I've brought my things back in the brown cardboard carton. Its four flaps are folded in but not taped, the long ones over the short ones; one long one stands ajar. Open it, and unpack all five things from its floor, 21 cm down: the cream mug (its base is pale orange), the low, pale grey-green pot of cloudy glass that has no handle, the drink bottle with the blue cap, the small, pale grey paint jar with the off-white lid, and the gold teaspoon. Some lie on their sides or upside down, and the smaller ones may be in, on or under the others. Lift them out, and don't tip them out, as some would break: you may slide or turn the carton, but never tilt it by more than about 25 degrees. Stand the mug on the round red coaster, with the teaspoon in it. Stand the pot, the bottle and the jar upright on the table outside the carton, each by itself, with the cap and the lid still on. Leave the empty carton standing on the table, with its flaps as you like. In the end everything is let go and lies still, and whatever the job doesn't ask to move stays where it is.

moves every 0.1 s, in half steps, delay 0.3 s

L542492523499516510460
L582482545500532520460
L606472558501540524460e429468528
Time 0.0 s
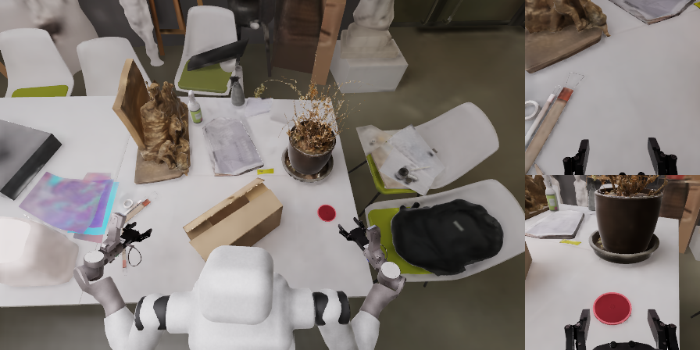C559 R597799369461527588592501540070e576780244 L381800364530559575593500463071e402781248

L607474556501540524462e418456535
L607480548499542526473
L607478548501540526490
L607472548503540526500
L608470546503540526500e436446594
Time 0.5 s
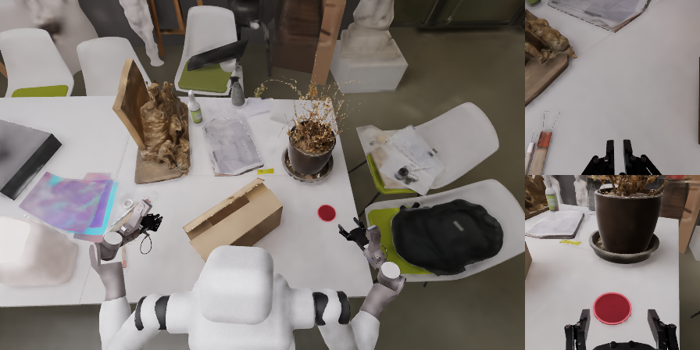C559 R597799369461527588592501540070e576780244 L401796375538566565578514439005e390775255

L604464539501542530500e434426608
L595462530498544536500
L587452517498546536500
L582446507502546536500
L579442496504546537500e495430602
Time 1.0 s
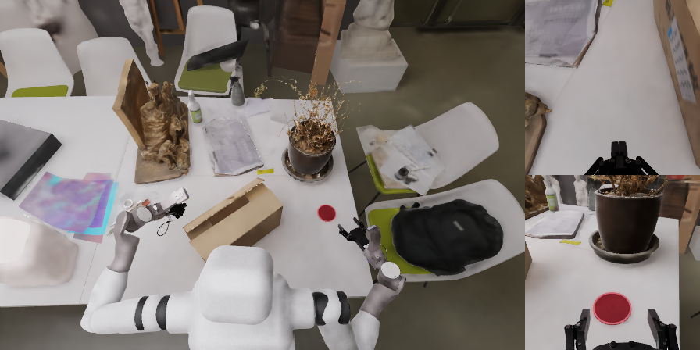C559 R597799369461527588592501540070e576780244 L428790385542576550546530416000e376763277

L582442489506548535500e495410598
L574440484508548537500
L571442480506546539500
L567440477505544543500
L563438477505544545500
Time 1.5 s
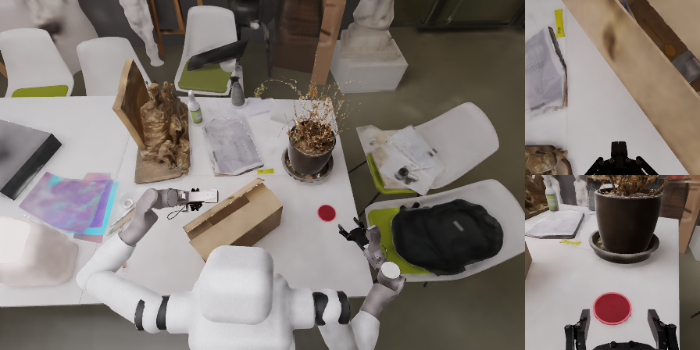C559 R597799369461527588592501540070e576780244 L449778383534588534498537407000e374745303

L557438474505544549500
L551440473507542551500
L545452473507538551500
L546466469503536549500
L546480465501534550500
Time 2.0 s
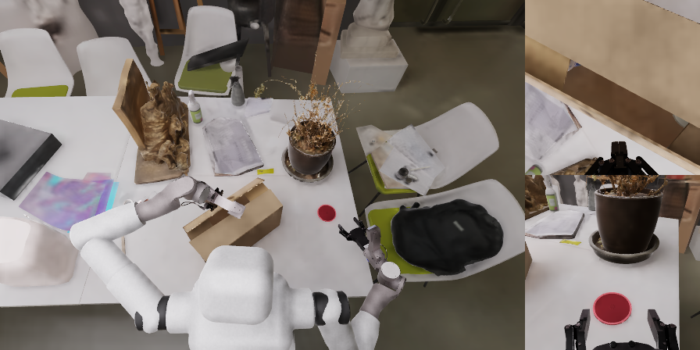C559 R597799369461527588592501540070e576780244 L466766374513596525451528418000e385708322

L546488465501534550500e657376481
L526492481503520530500
L504492502505506511500
L497498506
hold
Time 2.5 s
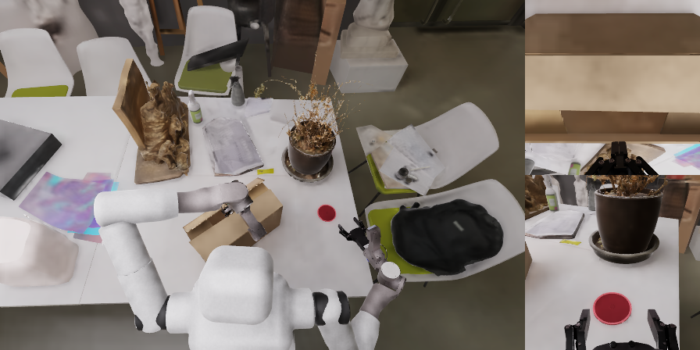C559 R597799369461527588592501540070e576780244 L478761364482595525421501438000e414675324

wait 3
L495534510
L488570519
L480580516
L480568514e517506510
L480534516e517486494
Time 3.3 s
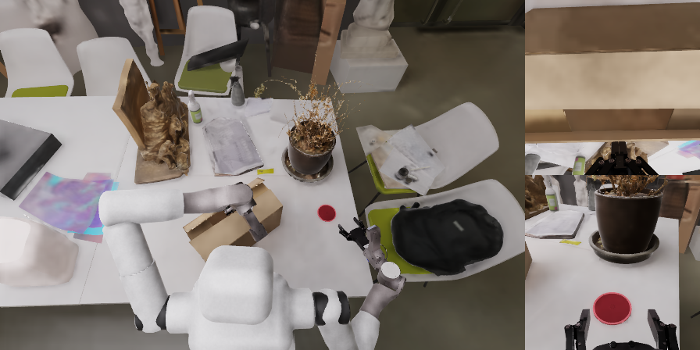C559 R597799369461527588592501540070e576780244 L478762366481594528420502439000e417673324

L476504521
L477474530
L474460533e495474475
L464462550e495474475
L453468563
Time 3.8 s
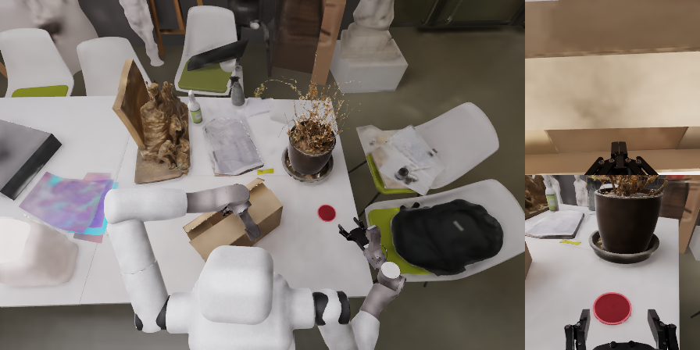C559 R597799369461527588592501540070e576780244 L473774371480594526420500440000e419674325

L446498567
L449522565
L456556552
L465574541
L490522503496498498500
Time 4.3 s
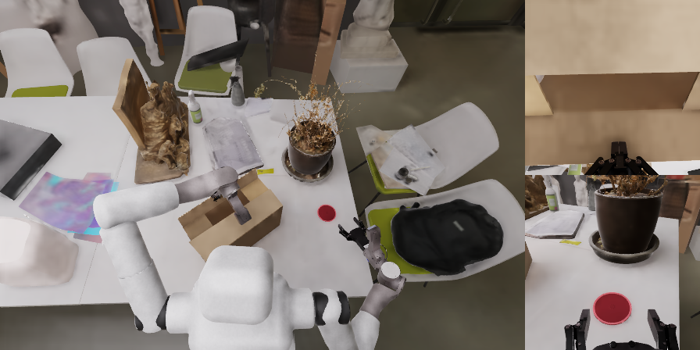C559 R597799369461527588592501540070e576780244 L464768385480594527420500440000e416672322

L511460475493500493500
L530452469486504476500e452500481
L530480467480506464500e435524489
L526500463474504459500
L526502463474504459500
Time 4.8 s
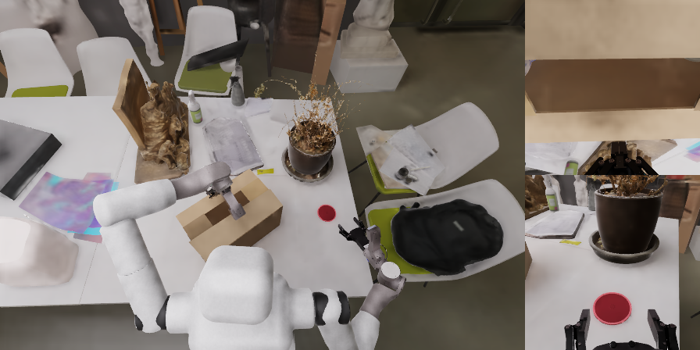C559 R597799369461527588592501540070e576780244 L461772388484596524420502440000e412676325

L526506465474506459500
L524512466472506459500
L519522470472504459500
L515528471474502459500
L506520483484500476500
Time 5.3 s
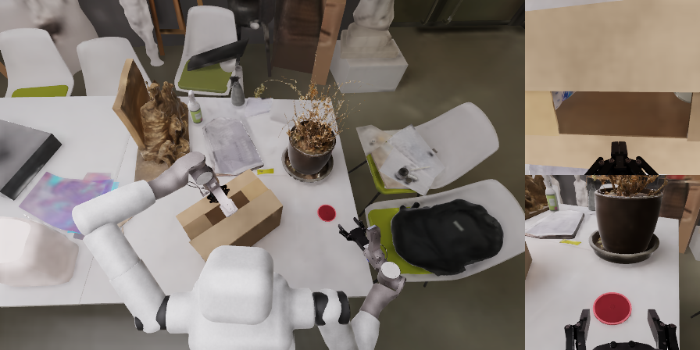C559 R597799369461527588592501540070e576780244 L467772379516599504420515443000e398683323

L500508496495500491500
hold
hold
hold
hold
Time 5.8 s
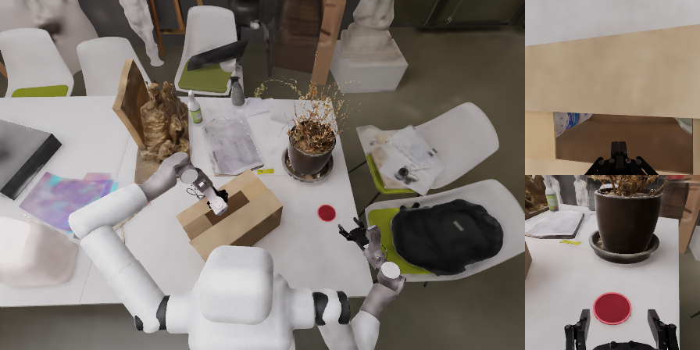C559 R597799369461527588592501540070e576780244 L470776374540591487423526442000e391693323

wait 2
L515530496
L527558491
L528568479
L527558477
L520520478
L515488475
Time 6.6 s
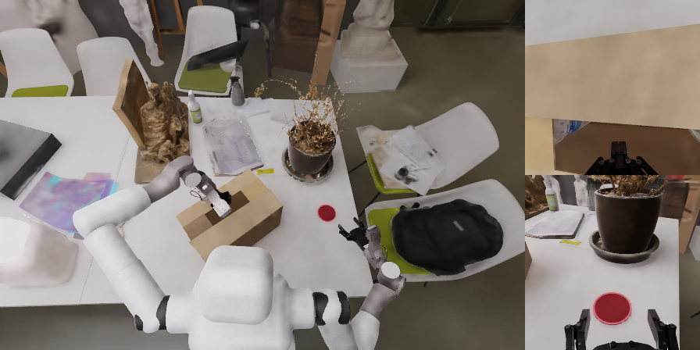C559 R597799369461527588592501540070e576780244 L474782374541590488424527441000e392695325

L510456481e489492489
L508440485e486488484
L512430483
L517428478
L522428468
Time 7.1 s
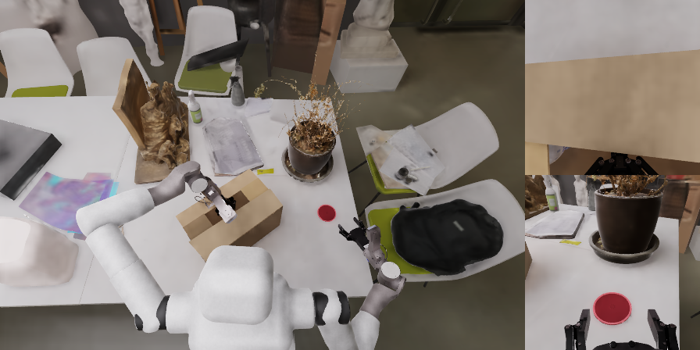C559 R597799369461527588592501540070e576780244 L478782369540591487424526441000e393695326

L526430461
L534440449
L539450442
L544472430
L548488425
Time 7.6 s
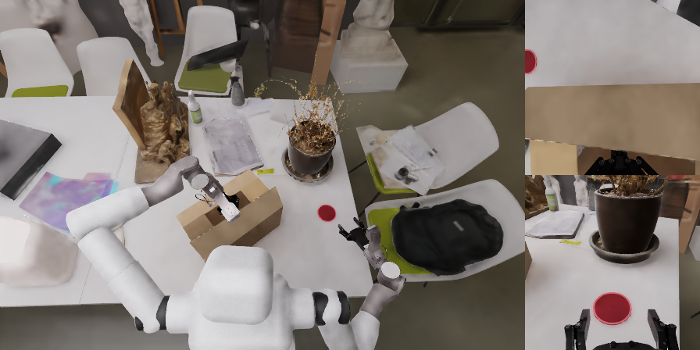C559 R597799369461527588592501540070e576780244 L483764362541590487424526441000e392689321

L551510423
L550522425
L546550429
L541570434
L530586445e526538543
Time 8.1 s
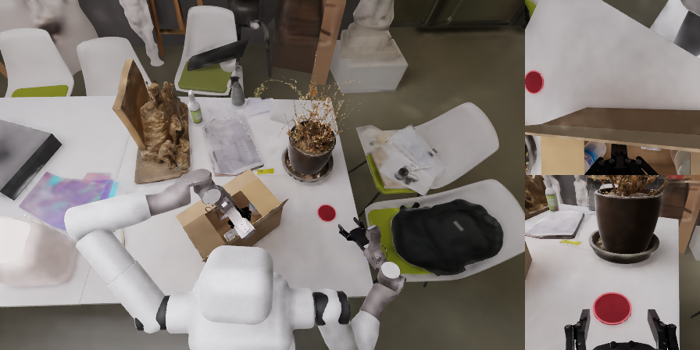C559 R597799369461527588592501540070e576780244 L495760346542590488424527440000e394684320

L521590456e523548545
L503524490494494499500
L482460520490486497500
L480452556489464489500
L483478565486450482500e442542480
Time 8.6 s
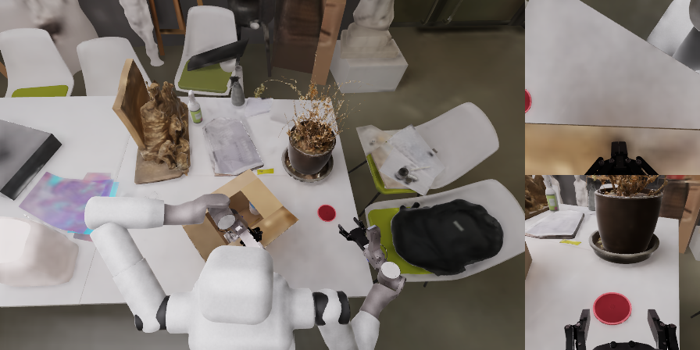C559 R597799369461527588592501540070e576780244 L504776335541590489424528441000e400689327

L481500560482446484500e447554486
L484502555481446486500
L484502553483444488500
L485502549485444490500
L487510543485446494500
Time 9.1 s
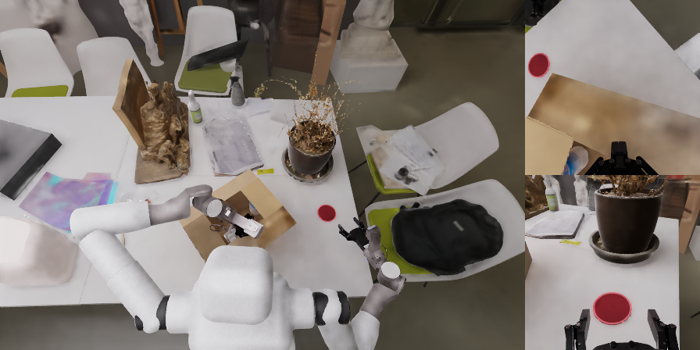C559 R597799369461527588592501540070e576780244 L500770347554584494454524414000e388696323

L490516539484446496500e489548507
L492520537484444500500e496552516
L495520532484446500500
L497518530486448502500
L495518532485446504500
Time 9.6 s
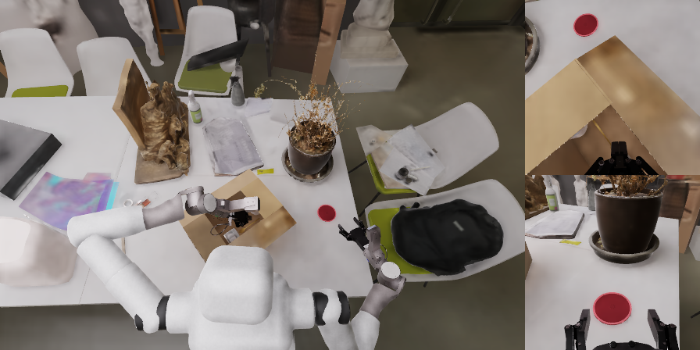C559 R597799369461527588592501540070e576780244 L496772361558581514506513401000e384704322

L497516532487446507500
L497514532487446509500
L500506518493470505500
L501502508500494502500
hold
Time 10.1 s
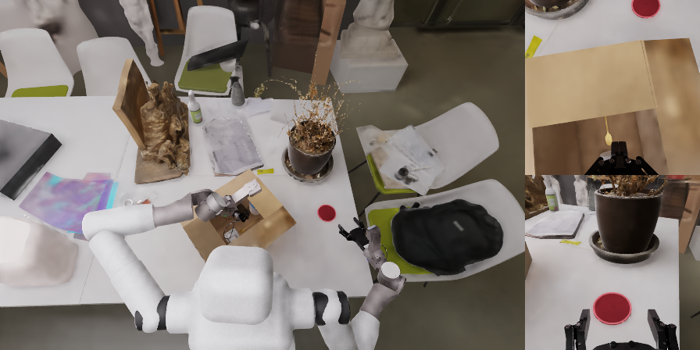C559 R597799369461527588592501540070e576780244 L494776369544585529554500416000e388710327

hold
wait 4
L513528509
L528556521
L532562520
L530552517
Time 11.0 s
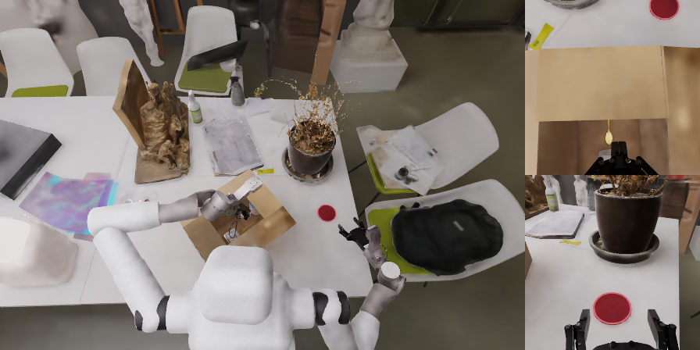C559 R597799369461527588592501540070e576780244 L494777372540586531561500421000e392709330

L523514515
L517482512
L515450512
Re509492493 L515434512
Re511492493 L520422518e516470504
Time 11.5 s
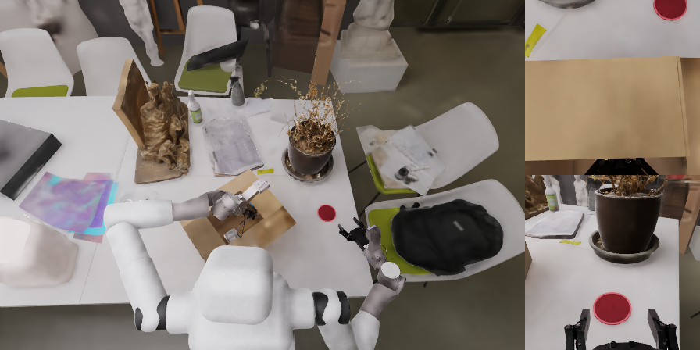C559 R597799369461527588592501540070e577780244 L501787376540587530561500421000e399713335

L524418523e524468505
L537422532
L546430539
R456480513510480505460 L559448547
R413460525519460510460 L567460552504500498500
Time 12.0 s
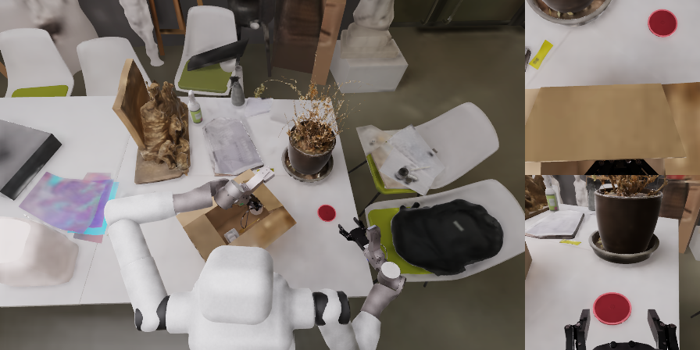C559 R598799369461527588592501540070e578779244 L505772380540587529561499421000e404707336

R396450533525454513460 L571484554509500495500
R396448533525456513461e547496553 L573500554513500491500e559506514
R396446531523456511473e552488554 L569538548518500486500e541532514
R395450525521456506490 L562562545524500482500
R395448525521458508500 L547586529522500482500
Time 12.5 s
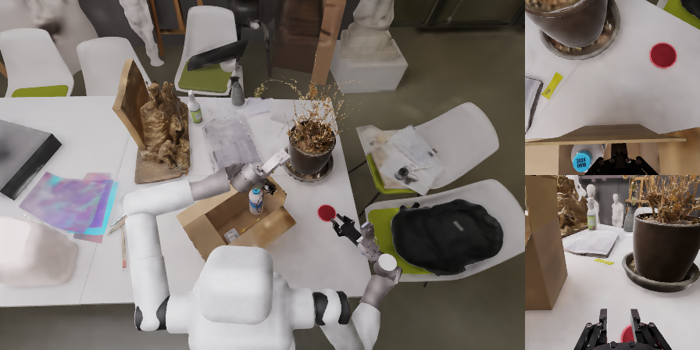C559 R581791372438512577578500563019e582780251 L520762392542584534561502421000e418704340

R395442525521460508500e534492574 L540592516522502482500
R395438521519462506500e540482573 L496530498511498489500
R396444515516462502500 L454470481500496498500e447510490
R396448511513458495500 L417446503502488498500e424504482
R398450511511456491500 L400470513500482496500
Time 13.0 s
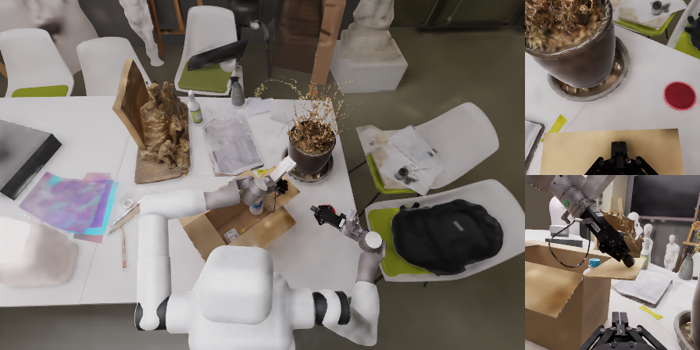C559 R554778378413494550550491586000e590779267 L533776402553568551562509422000e422716343

R399464501508454479500e535454602 L386496514498480500500
R397480489503452470500e555424605 L386496516500480500500
R398496473502454462500 L386496516500480500500e423522464
R395506462502456460500 L386496516500478498500e426528460
R390504456504460460500e500446589 L386500512500478498500
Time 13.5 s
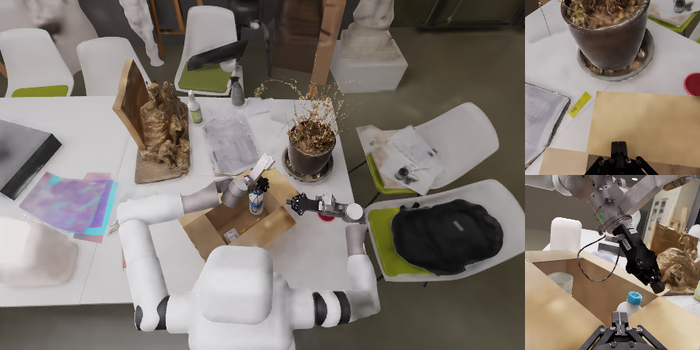C559 R529769378401497516517482597000e595775287 L512771404547568556571509430000e407717339

R392508456505462456500 L386498512500480500500
R392510454507464456500 L386498514500480500500
R391508452507466456500 L384498516500478500500e445520450
R391510448509468457500 L384504514500478500500e449524448
R393510446511468457500 L386510512500478498500
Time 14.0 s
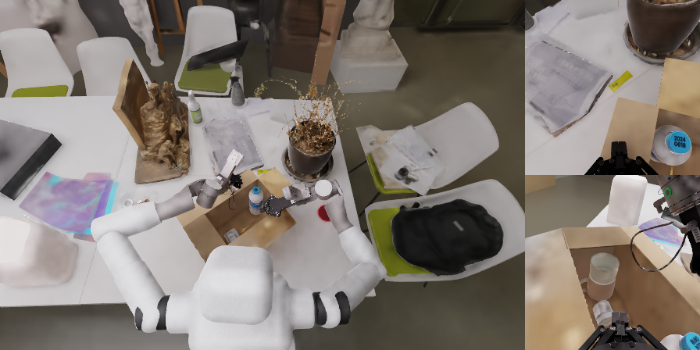C559 R501773368410536477470485594000e596760312 L480770408535568565584509446000e388721327

R393512444511470455500e415422595 L386512512500478498500
R397514445513472455500 L386510512500478500500
R439506469509484473500 L384510512500476500500
R479498490503494492500e482454522 L384510512500476500500e471516453
R501500506e509460509 L382512513500476500500e475520455
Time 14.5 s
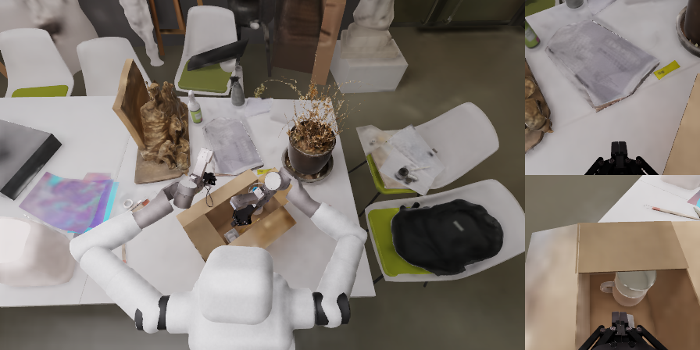C559 R474778354439569460443498582000e581746334 L451772412522567571592509463000e376724315

R505502509 L382514513498476500500
R503500506 L382512511500476500500
R502500504 L380510511502476500500
Re506470505 L427506506500486500500
Re506470505 L474502501
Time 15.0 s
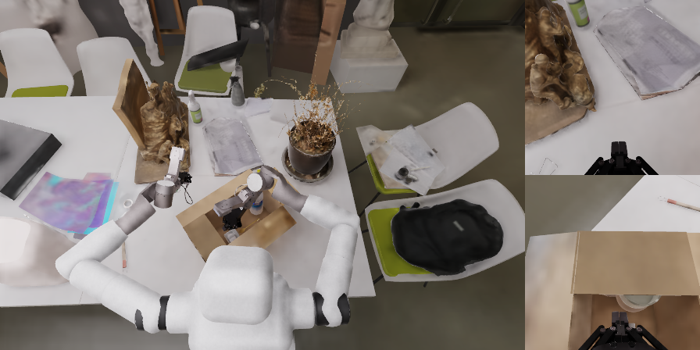C559 R469778351447574459439500579000e575737340 L422775415507568573598509483000e369726304

R505500507
hold
hold
hold
hold
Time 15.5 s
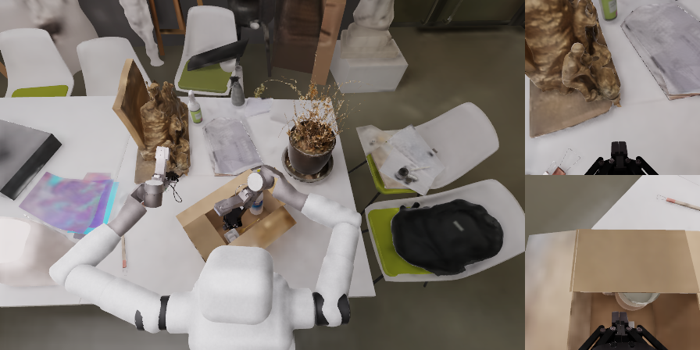C559 R469778352447574459439500579000e575734341 L410776416500568574599510491000e367726300

hold
hold
hold
hold
R479526486
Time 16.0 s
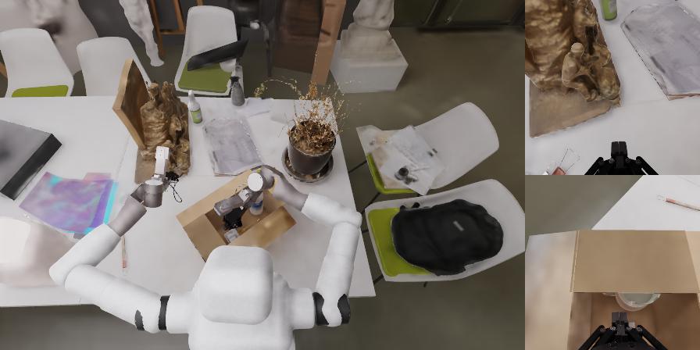C559 R469778352447574459439500579000e575734341 L410776416500568574599510491000e367726300

R461550470
R458554457
R462540460e477502508
R473500473e485480510
R486466480
R487436489
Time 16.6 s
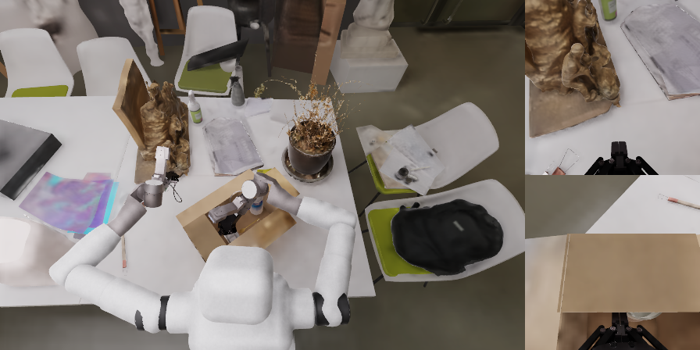C559 R462786347446574460440500580000e572736341 L410776416500568574599509491000e367726300

R485424486
R472420479
R461422470e472452513
R446436456e460456514
R439450451
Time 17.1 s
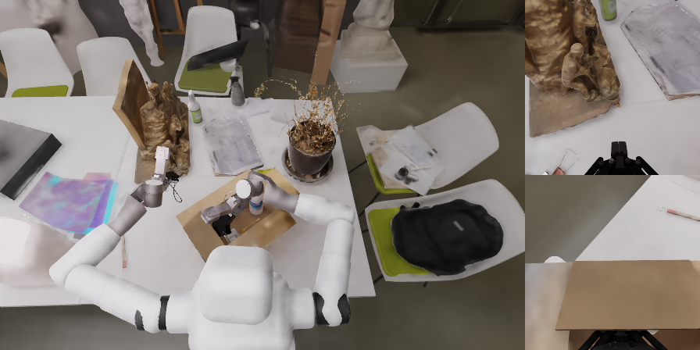C559 R459777344447574459440501580000e570731343 L410776416500568574599509491000e367726300

R430472440503496506500
R426488438503496512500
R430528436502498522500
R432556436501498530500
R446578440498496534500
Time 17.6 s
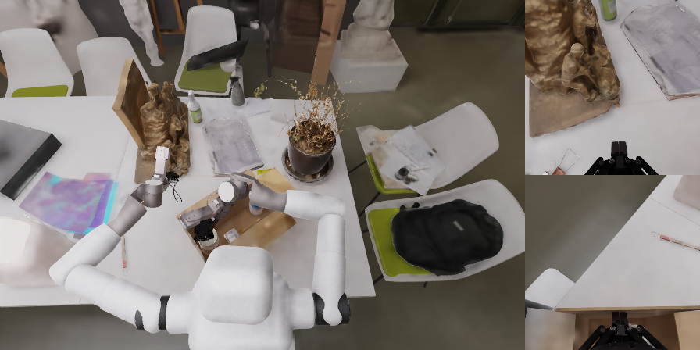C559 R443762334444573461440497580000e560725346 L410776416500568574599509491000e367726300

R455584447498496534500
R489528473498498518500
R517468496e517512494
R513454509e512498499
R504482504
